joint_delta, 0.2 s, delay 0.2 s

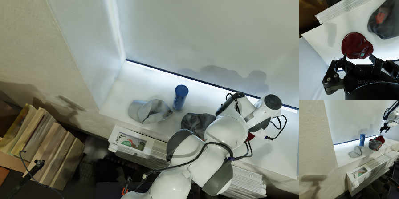R joints -36 31 -15 -98 12 141 -19, 477 -545 183, 14 -15 -98, 62 78 -3, 88. Camera 35 1 1278, 46 0 -89, 2 -100 1

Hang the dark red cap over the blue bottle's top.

R503541498519496493517499
